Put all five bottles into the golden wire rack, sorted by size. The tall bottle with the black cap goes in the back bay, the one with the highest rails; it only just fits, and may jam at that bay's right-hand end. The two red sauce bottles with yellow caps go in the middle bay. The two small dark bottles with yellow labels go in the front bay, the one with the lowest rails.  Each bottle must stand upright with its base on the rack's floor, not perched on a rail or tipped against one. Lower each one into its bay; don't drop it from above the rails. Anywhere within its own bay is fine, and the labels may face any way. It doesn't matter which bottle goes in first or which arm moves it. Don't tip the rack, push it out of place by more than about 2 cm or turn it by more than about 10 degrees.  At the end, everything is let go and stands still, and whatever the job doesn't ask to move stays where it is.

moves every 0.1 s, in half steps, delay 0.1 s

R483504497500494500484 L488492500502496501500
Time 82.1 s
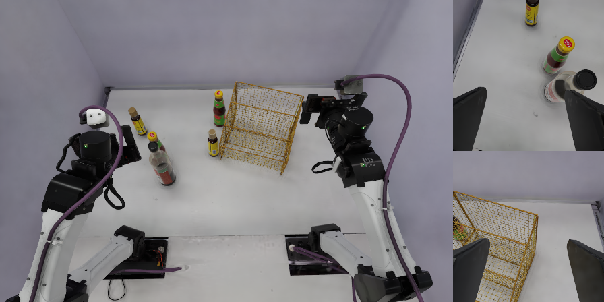C559 R567638377495510599600501505084 L422653348478547585596498526084

R469508493500488500484 L477482500503494502500
R442514489500480500488 L456466500511490504500
R420516483503472499500 L440450500518490508500
R421510481504472500500 L445440503523494509500
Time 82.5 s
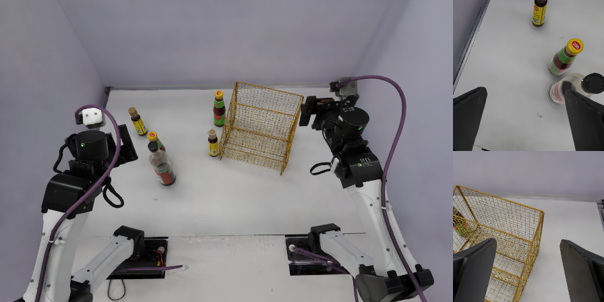C559 R560641376487513598599501513069 L416653348471548583595500533084

R421504481508472502500 L449428505529498510500
R421496484511472504500 L451422508531504511500
R416494485514470504500 L451416508534504513500
R410494484513468505500 L462420510530506513500
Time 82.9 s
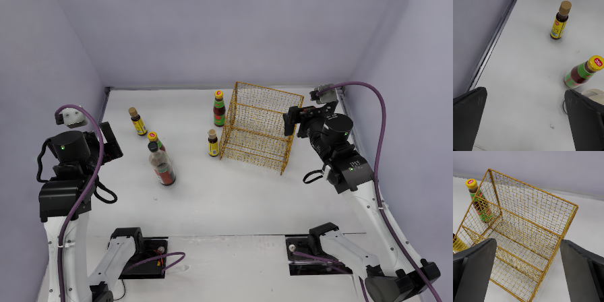C559 R548646373473515595596501527069 L405648346462540583591501541084

R408492483513468505500 L480426514527510513500
R405490484513466505500 L487432514523510511500
R402496485513466505500 L491438511520508509500
R400502488511468504500 L497446510517506507500
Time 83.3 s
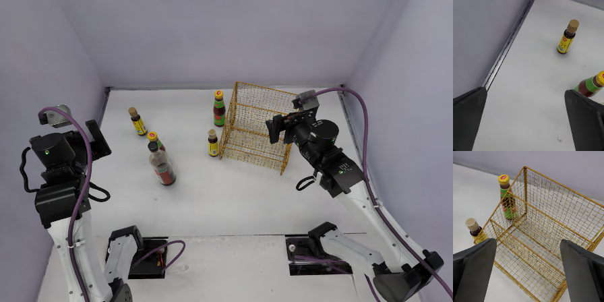C559 R535648370458513590591501542069 L401644347462534586592501540084

R399504487511468504500 L502452508515506506500
R424494491513476505500 L503456506515504506500
R427490490512476507500 L502456504515504506500
R424490488514476508500 L502456504515504506500
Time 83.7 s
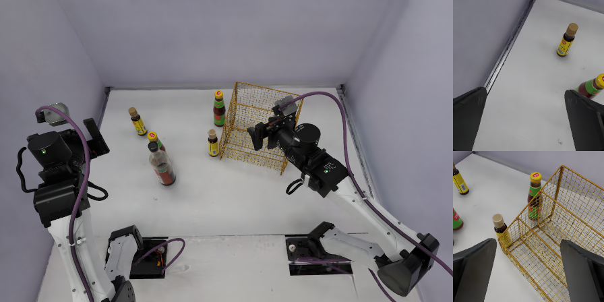C559 R523652368447513584585501553069 L401643348463533587592501539084

R405492484512470507500 L502462504513502505500
R422496487510476506500 L501474503510500503500
R424496488510478506500 L500488500
R423494485512478507500
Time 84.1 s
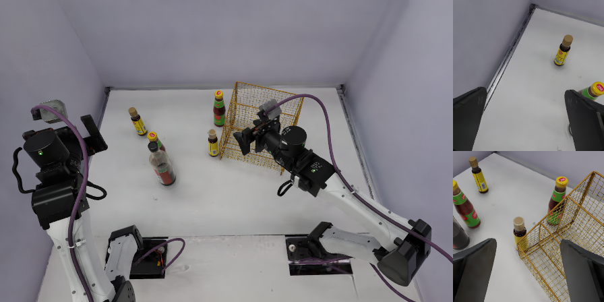C559 R511655366438512577578501562069 L401638349463527589593501538084

R407494480514474508500
R425494486510478506500
R425496486509480508500
R423492485511480509500
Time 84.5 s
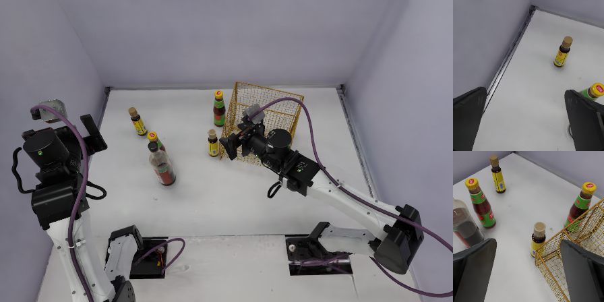C559 R500658364430511571571501570069 L401638348463527589593501538084

R407492480513476510500
R426488484511480509500
R425484486512482512500
R421474484514482513500
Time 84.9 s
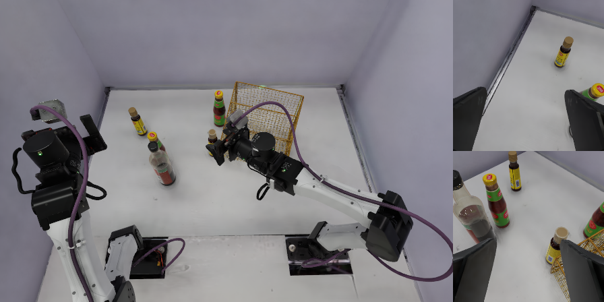C559 R490664362424512565565501576069 L401637348463527589592501538084

R404472481514478515500
R421468484512482514500
R422462487512482514500
R419454485513484517500
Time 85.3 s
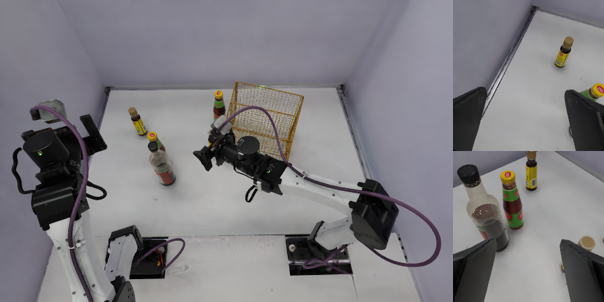C559 R479669359420512558559501581069 L401637348463527589592501538084

R402454482515480518500
R420462483514484515500
R427468485512486514500
R435462488512488514500
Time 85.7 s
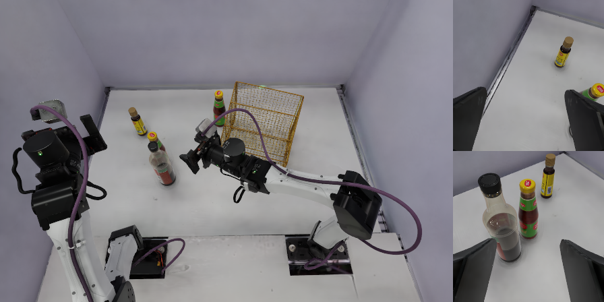C559 R468670358416510553554501584069 L401637348463527589592501538084

R431452487511488516500
R435456488511488516500
R444460488511488513500
R461460491511492513500
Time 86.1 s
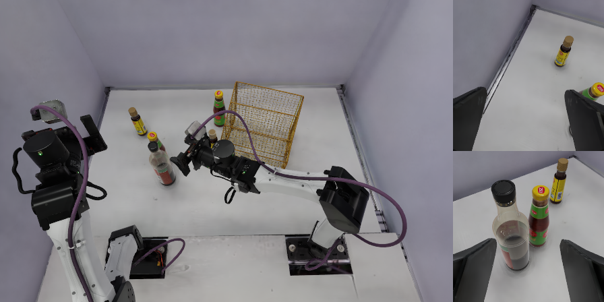C559 R460672356414509550550501587069 L401638348463527589592501538084

R464458490509492512500
R467456490509492512500
R464456490509492512500
R464460490509492512500
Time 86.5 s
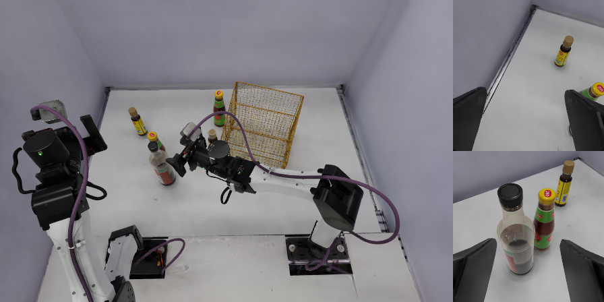C559 R457672356413508548548501587069 L401638348463527589592501538084

R464462490509492512500
R465464489509492512500
R470460492509494512500
R476456493509494512500
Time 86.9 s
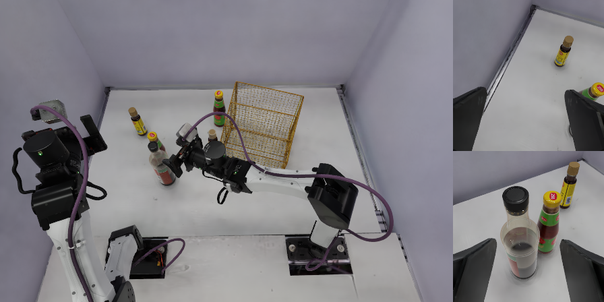C559 R454673356412508547547501588069 L401638348463527589592501538084

R481454493509494512500
R482454494509494512500
R482456494509496512500
R482456494509496512500
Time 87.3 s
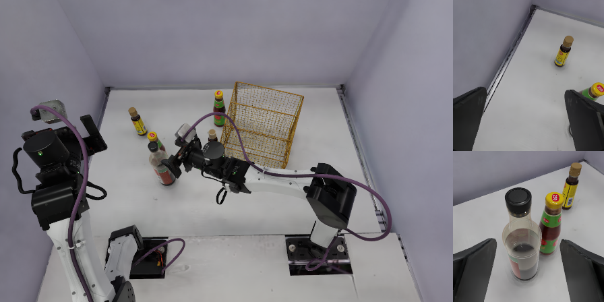C559 R454672355412508547547501588069 L401638348463527589592501538084

R485460494507496511500
R491474495505496507500
R497490498
hold
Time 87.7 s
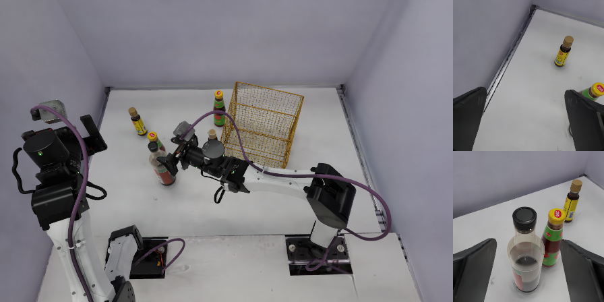C559 R451667355411501545545500589069 L401638348463527589592501538084

R500504500
R502506501
R502506501
R502506501
R502506501
R502506501
R502506501
R502506501
R502504501
R491512504
R482518508
R467526513
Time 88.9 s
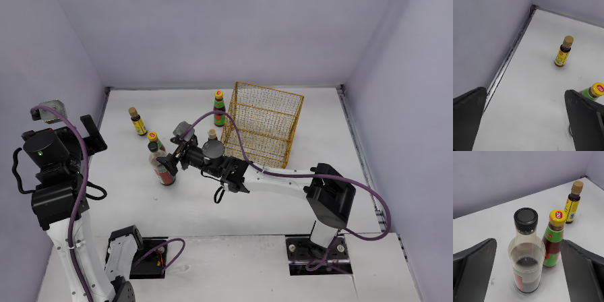C559 R451669355411502545545500589069 L401638348463527589592501538084

R458522517
R448512521
R443504522
R444494520503500506500
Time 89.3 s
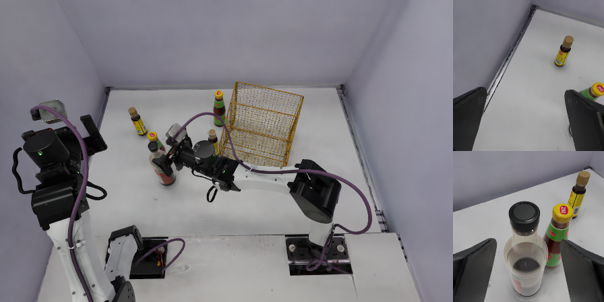C559 R444675358411505545545500590069 L401638348463527589592501538084

R449492519504500505500
R468486511502500504477
R484484504502500504477
R497488498501500503483
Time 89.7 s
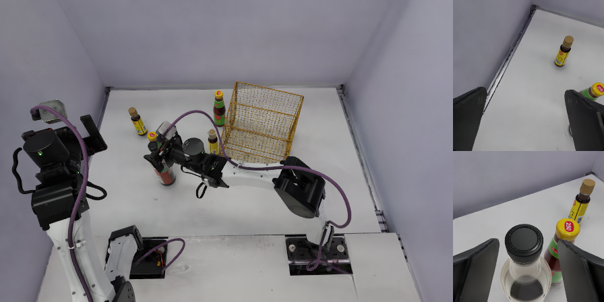C559 R437676361410503544544500590047 L401638348463527589592501538084

R499490497
R498490496
R498490496
R499490497
R499490497502500501460
R500492500502500501460
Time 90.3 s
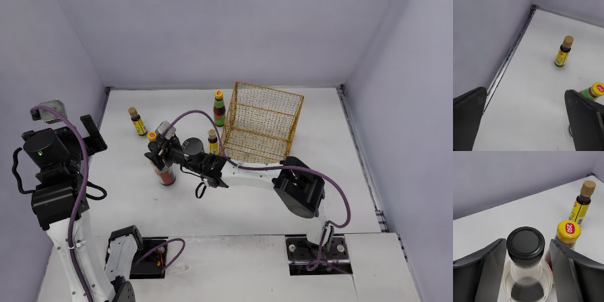C559 R437676361410503544544500590041 L401638348463527589592501538084

R500492500502502501466
R500492500500502500471
R502492501502502501471
R500492500499500502471
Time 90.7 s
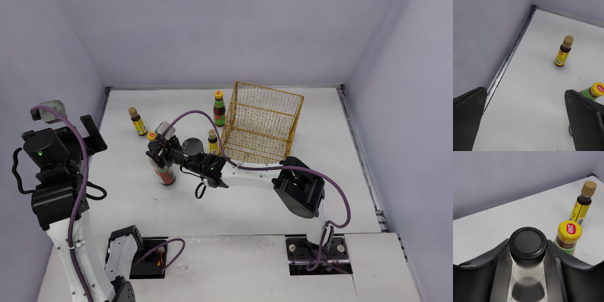C559 R437676361410503544544500590030 L401638348463527589592501538084

R500472500
R500454500
R500424500
R503396499
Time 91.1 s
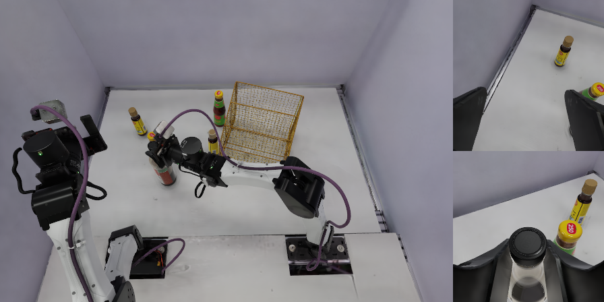C559 R437676361410506544544500590030 L401638348463527589592501538084

R503396499504500509490
R504398500507500516490
R504398500510500522490
R503396499511500525490
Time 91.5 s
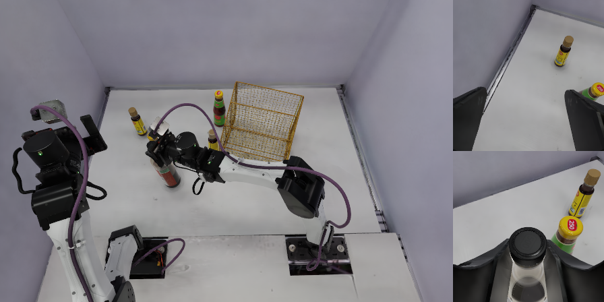C559 R437676361411515543544500590030 L401638348463527589592501538084

R503396499513500526490
R503396499513500526490
R503398499513500526490
R503400499511500525490
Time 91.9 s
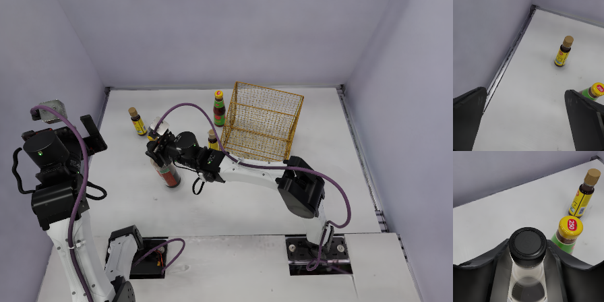C559 R437675361411515543544500590030 L401638348463527589592501538084

R503406499511500525490
R502424501508500521490
R499452502507500516490
R496486502503500506490
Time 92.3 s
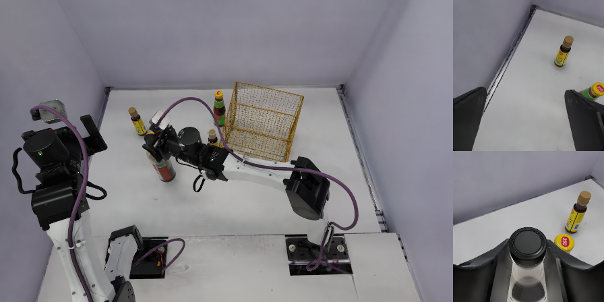C559 R437661360410503544544500590030 L401638348463527589592501538084

R495514504
R496526502
R496528502
R496526502
R498526503
R496526502
R496526502
R498524503
R496524502
R507512504498502496490
R518498506
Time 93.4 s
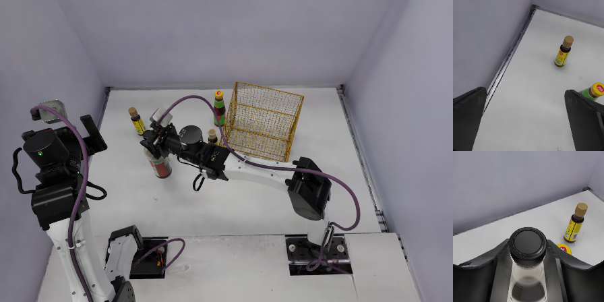C559 R437660360410501544544500590030 L401638348463527589592501538084

R547470511498506496490
R574448513498510496490
R607420516499514497490
R636388522500516500490
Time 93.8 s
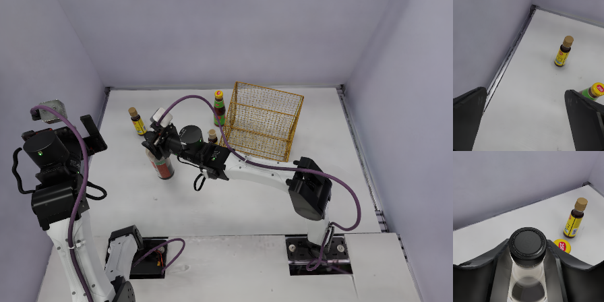C559 R441661361411506545545500589030 L401638348463527589592501538084

R614394518502514504490
R613394520503516506490
R612414519501516503490
R620436529496520495490
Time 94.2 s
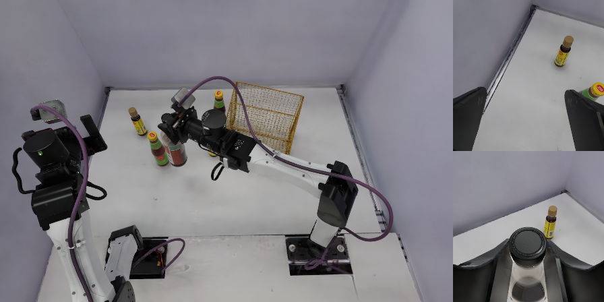C559 R455643365414499551551499586030 L401638348463527589592501538084

R633436538493522491490
R627436544495524493490
R613432541498522496490
R598426534500520500490
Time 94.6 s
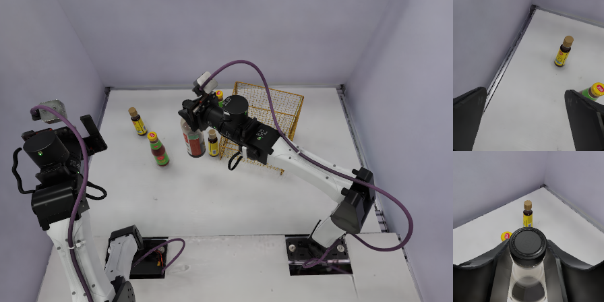C559 R471637372420503560560499580030 L401638348463527589592501538084

R570440515502514501490
R570444523502514501490
R574446532502516501490
R585442545502520501490
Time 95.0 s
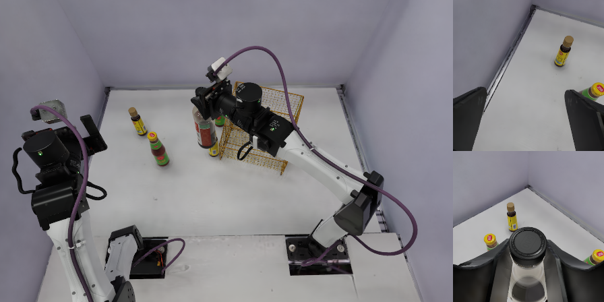C559 R480631378426504567567499574030 L401638348463527589592501538084

R572446535501518503490
R568452538501518503490
R563464539500518500490
R571470553498520499490
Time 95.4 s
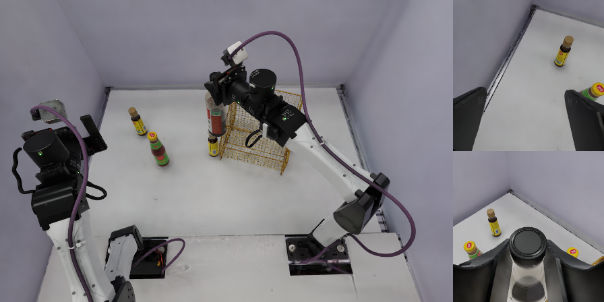C559 R490624385432502573573499568030 L401638348463527589592501538084

R559478546498516499490
R557488557498518499490
R552500561497518498490
R556504570495520497490
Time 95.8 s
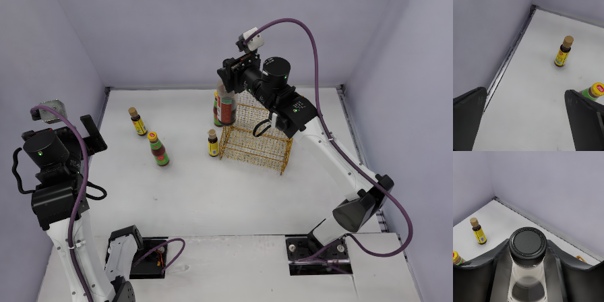C559 R498619392439500579579499561030 L401638348463527589592501538084

R547506558495516497490
R553502556495516497490
R555496556497516498490
R562492564498520499490
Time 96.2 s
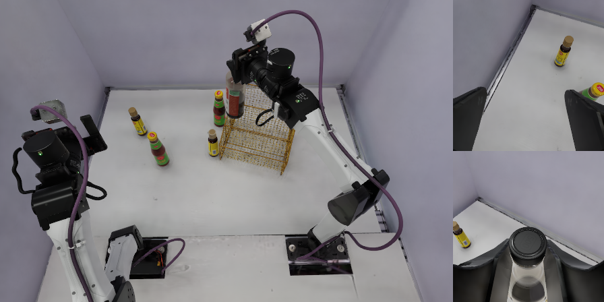C559 R505620401445502584584499555030 L401638348463527589592501538084

R552494554498516499490
R549500552498514499490
R541502545497512498490
R539500544497512498490
